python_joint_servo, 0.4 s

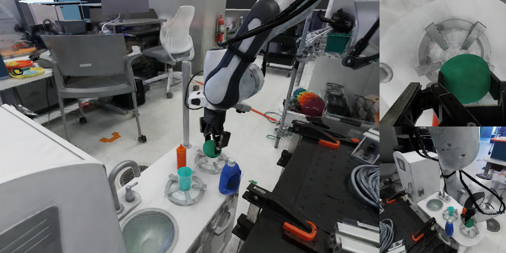R joints -21 71 6 -86 -13 157 -75, 617 -156 80, 0 1 -100, -93 37 1, 57. Camera 274 401 558, 54 -67 -52, -78 -63 0
arm.servo_j([-0.365, 1.246, 0.099, -1.500, -0.234, 2.736, -1.307])
arm.gripper.move(0.057)

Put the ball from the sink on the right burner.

arm.servo_j([-0.371, 1.299, 0.094, -1.432, -0.243, 2.727, -1.333])
arm.gripper.move(0.017)
